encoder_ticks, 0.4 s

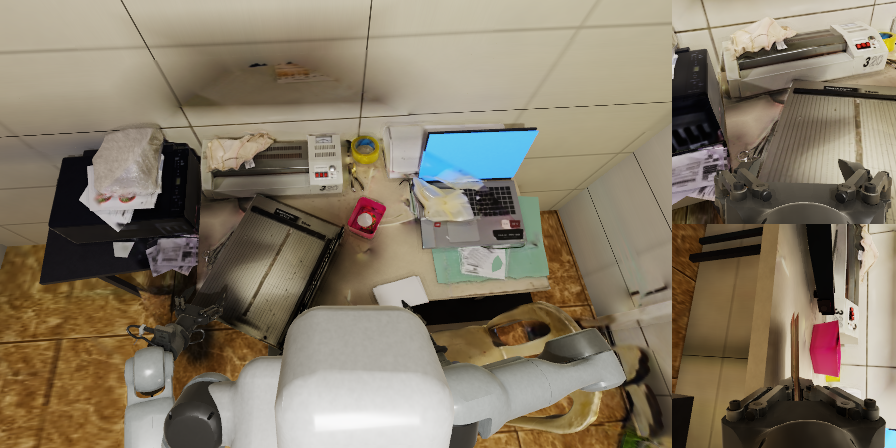R joints -21 18 -104 111 -10 -35 68, 285 -238 39, 88 35 -32, 29 12 95, 7. L joints 116 -70 -73 -136 -23 33 31, 298 346 169, 80 -17 -58, -23 -97 -3, 89. Camera 41 -11 1234, 40 -1 -92, -1 -100 1
1804,2248,866,3310,1939,1652,2818,7,3370,1251,1221,498,1791,2427,2397,89

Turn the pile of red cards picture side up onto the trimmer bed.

1949,2130,873,3452,1835,1738,2620,0,3392,1272,1224,499,1761,2414,2367,89
